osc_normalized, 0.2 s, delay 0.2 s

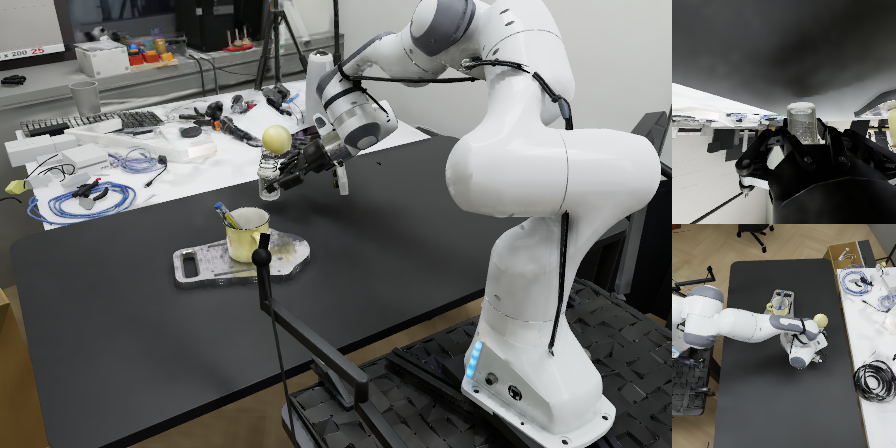R 759 57 59, 39 75 -53, -89 46 0, 53. Camera -427 556 683, 75 -43 -50, -50 -87 0

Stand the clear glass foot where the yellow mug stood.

[-0.271, -0.076, 0.001, 0.005, -0.002, 0.072, 0.69]
